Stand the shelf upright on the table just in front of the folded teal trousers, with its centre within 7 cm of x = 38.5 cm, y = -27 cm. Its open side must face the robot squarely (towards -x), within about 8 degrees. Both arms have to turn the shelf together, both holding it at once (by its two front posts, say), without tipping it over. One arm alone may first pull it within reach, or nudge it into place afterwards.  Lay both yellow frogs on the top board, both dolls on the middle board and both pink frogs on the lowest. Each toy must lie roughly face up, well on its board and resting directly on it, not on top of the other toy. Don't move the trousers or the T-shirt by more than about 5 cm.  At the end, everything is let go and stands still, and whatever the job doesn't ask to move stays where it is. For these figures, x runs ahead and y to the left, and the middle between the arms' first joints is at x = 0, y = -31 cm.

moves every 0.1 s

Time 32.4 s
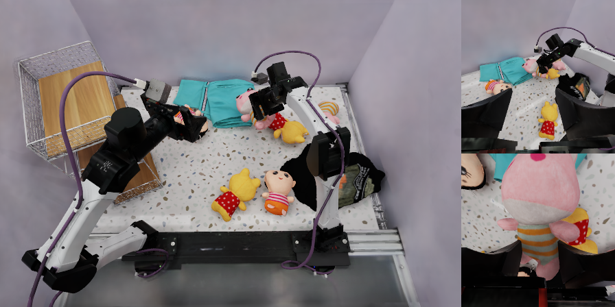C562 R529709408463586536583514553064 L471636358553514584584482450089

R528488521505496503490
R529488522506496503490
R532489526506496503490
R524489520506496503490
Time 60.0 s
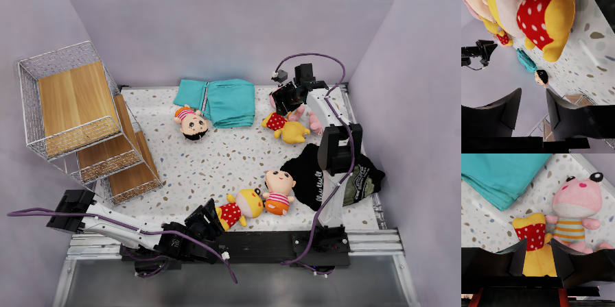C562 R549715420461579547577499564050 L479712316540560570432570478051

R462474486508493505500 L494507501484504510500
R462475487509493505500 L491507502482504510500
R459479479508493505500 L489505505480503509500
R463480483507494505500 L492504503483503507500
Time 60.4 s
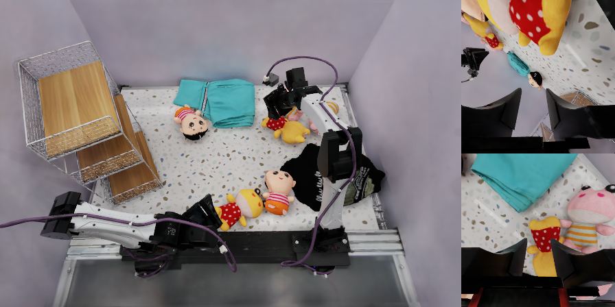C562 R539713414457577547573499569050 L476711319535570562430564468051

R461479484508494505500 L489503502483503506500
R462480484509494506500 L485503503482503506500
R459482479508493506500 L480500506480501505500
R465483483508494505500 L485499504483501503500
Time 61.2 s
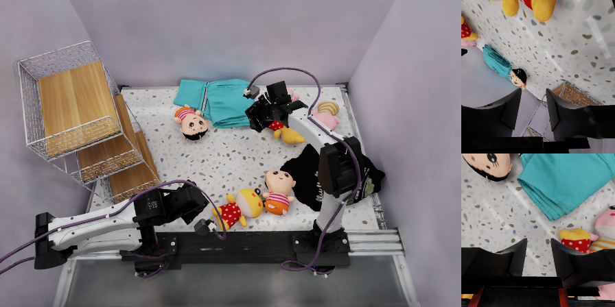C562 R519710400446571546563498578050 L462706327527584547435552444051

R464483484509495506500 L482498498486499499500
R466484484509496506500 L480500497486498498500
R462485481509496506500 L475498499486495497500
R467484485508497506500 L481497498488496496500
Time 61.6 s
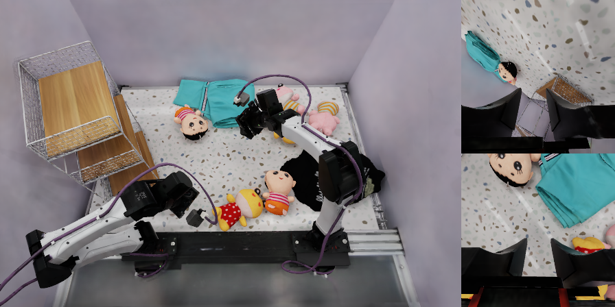C562 R509709392440567544558497582050 L453704330523587543443548434051

R466484486509497506500 L484497495489497495500
R467484485509497507500 L484499493489497495500
R463485482509497508500 L479497495489494494500
R467485485508497507500 L485498495490496495500
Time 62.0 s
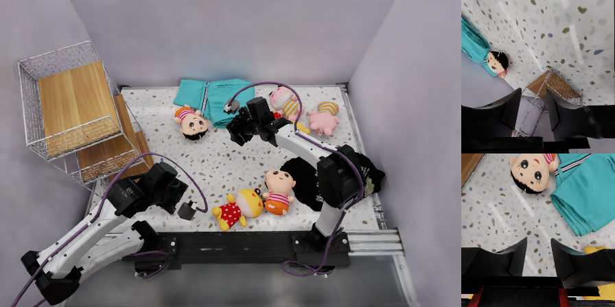C562 R501709387436563544554497584050 L445702330522588542451547426051

R466483485509497508500 L488499493491496494500
R465482486509498509500 L488499491491496493500
R461483481509497509500 L484498491491493492500
R466483486508498508500 L489498493493495493500
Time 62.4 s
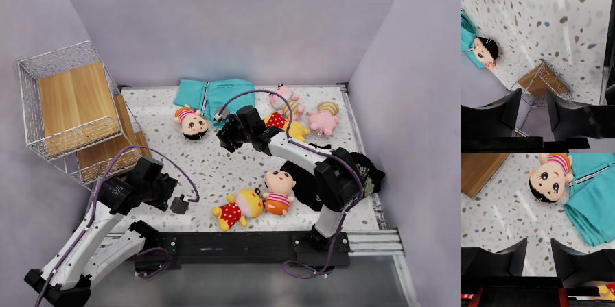C562 R489709379430558542549496587050 L436700330518590540465544417051

R466482486508498509500 L492499492493496492500
R466482486508498510500 L493500490493495491500
R461484482508498511500 L488498490493492490500
R466485484507498510500 L494498492495495491500
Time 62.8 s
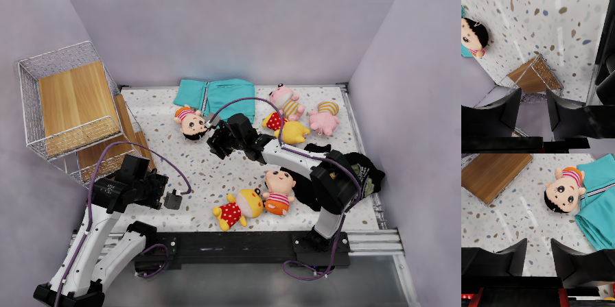C562 R479708372425552540545496589050 L429699328515591539478542412051

R465485485507498510500 L497498491495496491500
R465487487507499511500 L497499491495495491500
R460490484507499511500 L493498490495492490500
R466494485505499509500 L496499492497494490500
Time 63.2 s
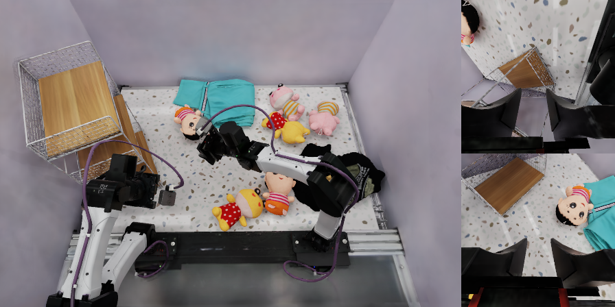C562 R471704367420544540542495591050 L424698326513592538488540409051

R465499485504498509500 L499500492497494490500
R465501486504499509500 L500500491498494489500
R460501483504499510500 L497499491498491488500
R455502478504498511500 L495498490498488488500
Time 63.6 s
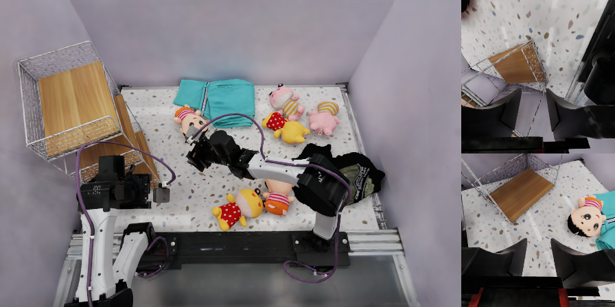C562 R460705361415538537538495592050 L419698323511592538503538407051

R454500478504497512500 L497498491499488487500
R459497484504499512500 L501499492499491487500
R460494485504499513500 L500500492500489486500
R457490485504499514500 L500500492501487486500
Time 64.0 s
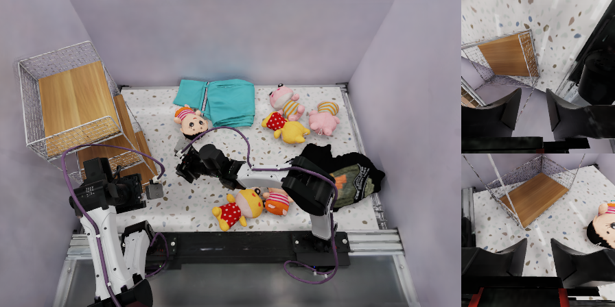C562 R449710351411532532533497594050 L413698319508592538525535410051

R462486489504500514500 L503500495502491487500
R460484488504499515500 L503500496503489486500
R461484486504499515500 L503500497504488485500
R460485485504499516500 L501500496505483483500
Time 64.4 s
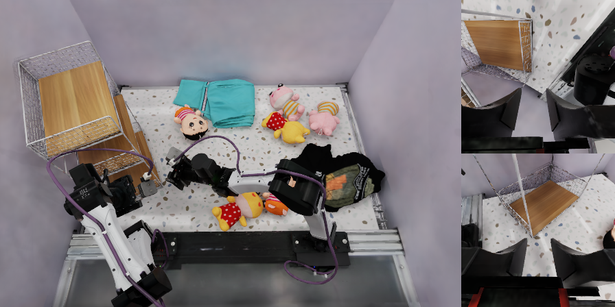C562 R439712345408525529530499595050 L409698315506592540545533417051

R460488482504499515500 L500501497506482482500
R471486489503500513500 L501501500508483482500
R480482497503502511500 L501501503510483482500
R488478504503503509500 L501502506512484482500
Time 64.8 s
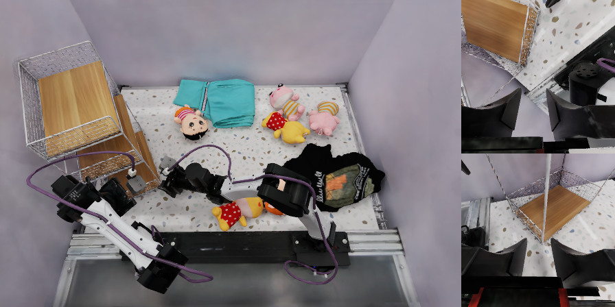C562 R433715340406521526527500596050 L405699311505590543565529430051

R490477506503503509500 L501503508514484482500
R491481505502502507500 L500504510516484482500
R491482504502502507500 L500505512517484482500
R492486504502502505500 L500507514520484481500
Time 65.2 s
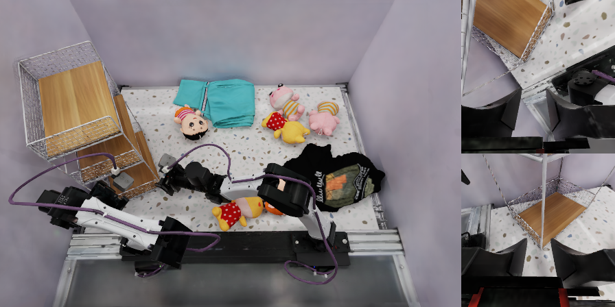C562 R431710341405515528529499596050 L401699309502586551584527452051

R495493502501501503500 L499509515521484481500
R498500499 L497510517524484482500
R500505498 L495508519526484484500
R500504498 L492506521529484486500
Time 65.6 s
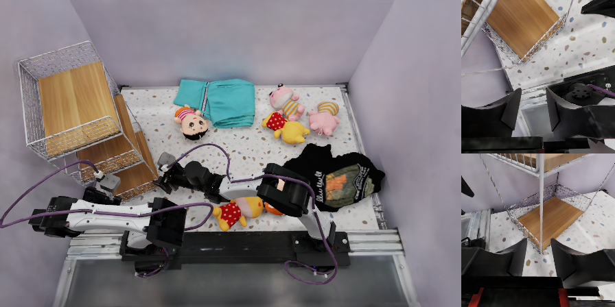C562 R430708342405512530530499595050 L398703309501578562594519473051

R500503498 L489504522530484489500
R501502499 L487503523532485491500
R501502499 L485502524533485492500
R501502499 L484500524534485494500
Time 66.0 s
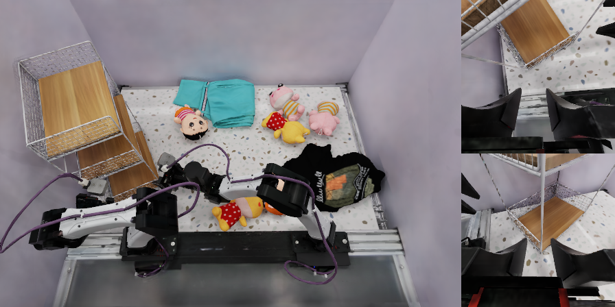C562 R430709342405512529530499596050 L394706311497565576599514493051

R501502499 L483498524534485495500
R501502499 L483495522534486497500
R501502499 L483493521532486498500
R501502499 L487492518527489500500
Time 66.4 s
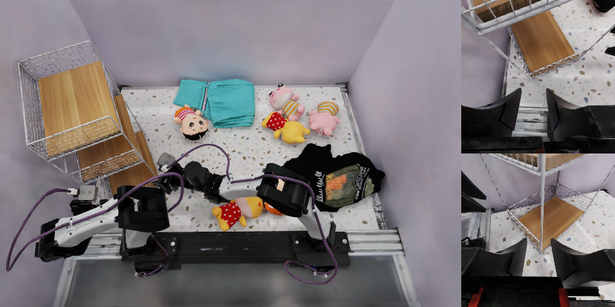C562 R430709342405512529530499596050 L390708314490549587599507507051

R501502499 L488491516525489501500
R501502499 L489490515525489501500
R501502499 L490490513523490500500
R501502499 L491491512524489499500
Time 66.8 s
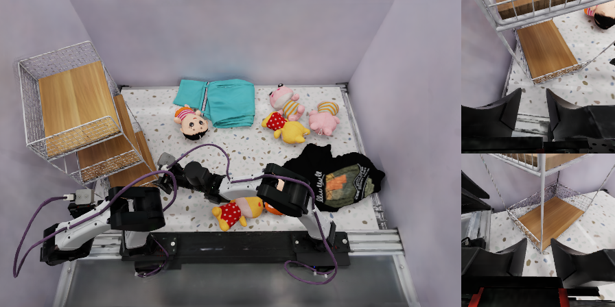C562 R430709342405512529530499596050 L388709316486540591599506513051

R501502499 L490490511524489500500
R501502499 L490491510525488500500
L489490510524488501500
L491489508520489501500
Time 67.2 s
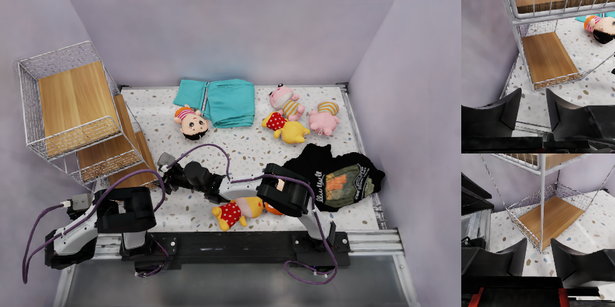C562 R430709342405513529530499596050 L386709317481528594598501519051

L492488507516491502500
L494488505514492502500
L495489505513493501500
L497490505512493500500
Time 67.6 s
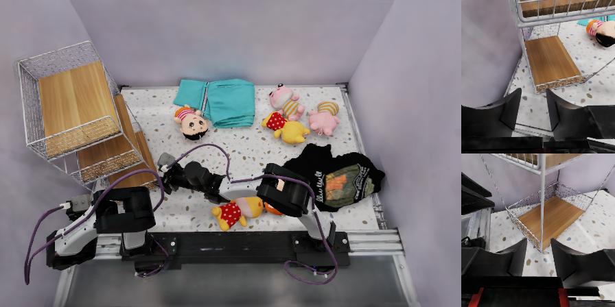C562 R430709342405513529530499596050 L385709317478524595598503522051

L498490505512493499500
L498490505511494500500
L496490503509495501500
L496491503507497501500
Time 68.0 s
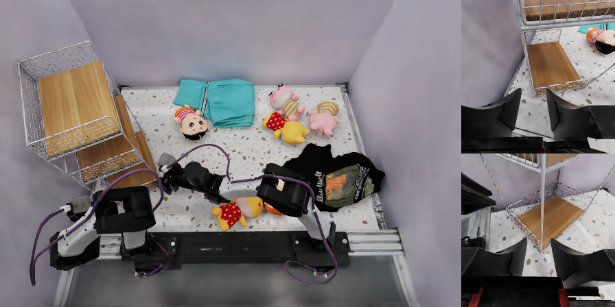C562 R431709342405513529530499596050 L385708318474518595597501526051

L497493502505498500500
L499496502
L500498501
hold
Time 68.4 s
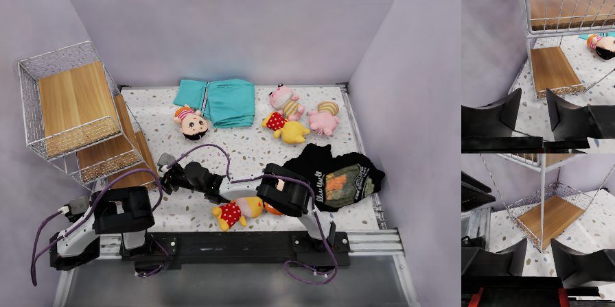C562 R431709342405513529530499596050 L384706319472514595596500528051

hold
hold
hold
R491500503 L500502501
R482500506500499500500 L498502503
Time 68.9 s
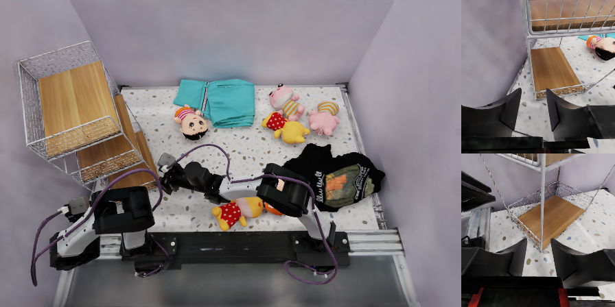C562 R431709342405513529530499596050 L384706319472514595596500528051

R475500508 L497502505499501500500
R471500510 L495501507499502501500
R475501508 L492501507
R479501506 L490501507500502499500
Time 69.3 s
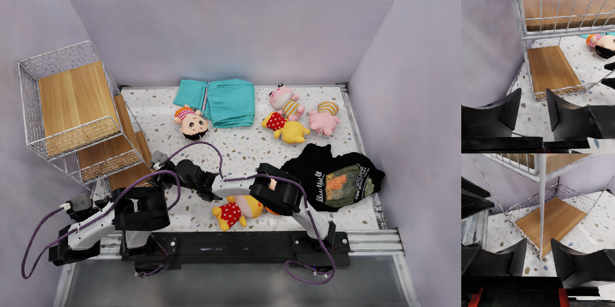C562 R424710344405514529530499596050 L385707320474515595596501526051

R485500504 L490500507
R490498503 L489499507
R493497502 L490500507
R493496502 L490499507
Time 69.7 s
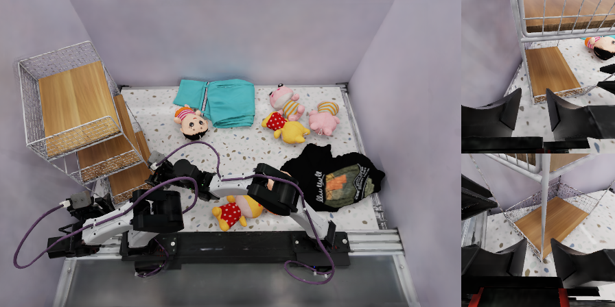C562 R422711344405515529529500596050 L384708323476515596597498525051

R493495503 L488498507
R493495503 L487498507
R494496502 L486498506498498502500
R497498501 L486499506498497502500
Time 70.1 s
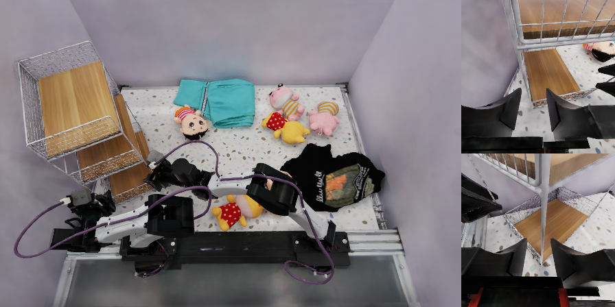C562 R421710345405513529529500596050 L384708326478513597597497523051

L486498505498496503500
L486498504498496504500
R500500500500500500460 L486496502498496505460
R500499500500500501460 L487496500498496505460
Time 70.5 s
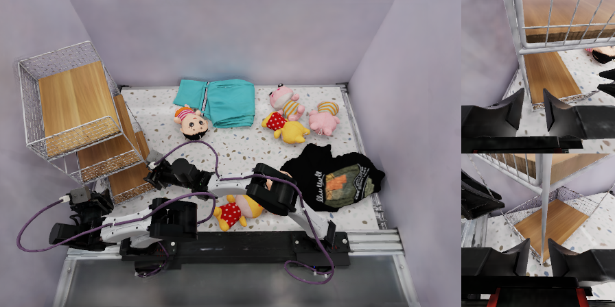C562 R421710345405513529529500596026 L383708328477513597597496523026

R500500500500500501461 L488497499497496505461
R500500500500500500487 L490498499497497505487
R499500498500499501495 L492498499498497504495
R499500497 L493498499498498503500
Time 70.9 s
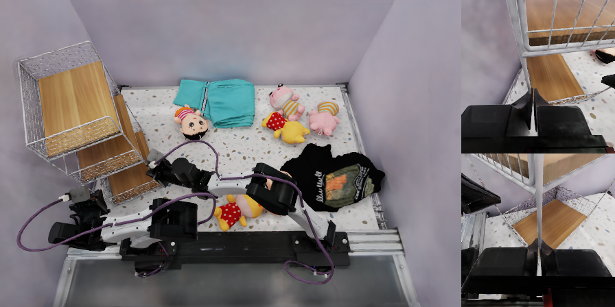C562 R421710346405513530530499595004 L382708328476514596597498525004

R499500497 L493498499498498503500
R499500497 L494498499499498502500
R499500497 L494498499499498502497
R500500497 L494498499499498502497
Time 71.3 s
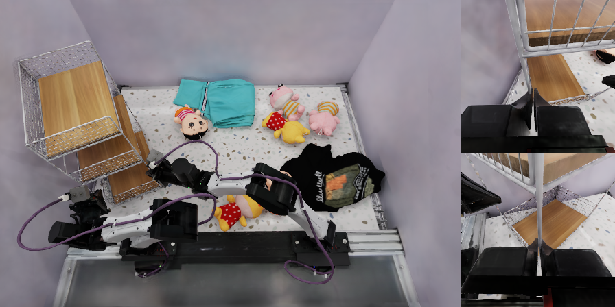C562 R421710346405513530530499595004 L382708328476514596597498525004

R500500498 L495498499499499502497
R500500498 L495498499
R500500498 L495498499
R500500498 L495498499
R500500498 L495498499
